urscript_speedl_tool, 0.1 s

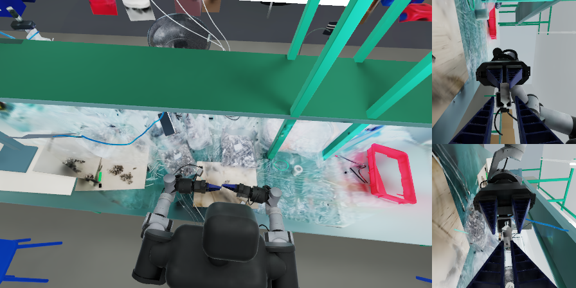R 66 1223 345, -98 0 18, 0 -100 0, 11. L 44 1223 333, 100 0 0, 0 -100 0, 31. Camera 1367, 2 89 45, 100 -2 0

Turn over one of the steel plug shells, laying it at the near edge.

speedl(in_tool([0.000, 0.000, 0.000, 0.00, 0.00, 0.00]), a=5) # right
rq_move(255) # right
speedl(in_tool([0.000, 0.000, 0.000, 0.00, 0.00, 0.00]), a=5) # left
rq_move(255) # left
